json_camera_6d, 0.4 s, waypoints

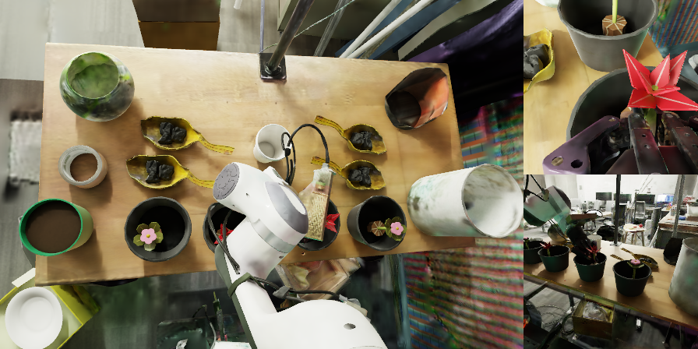R 146 118 796, 61 31 73, -21 95 -23, 7. Camera 842, 21 -16 -97
{"arm": {"position": [0.146, 0.118, 0.796], "rotation": [0.762, 0.014, -0.648, -0.214, 0.949, -0.231], "gripper": 0.007}}

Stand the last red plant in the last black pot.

{"arm": {"position": [0.144, 0.123, 0.809], "rotation": [0.769, 0.040, -0.638, -0.220, 0.954, -0.205], "gripper": 0.000}}
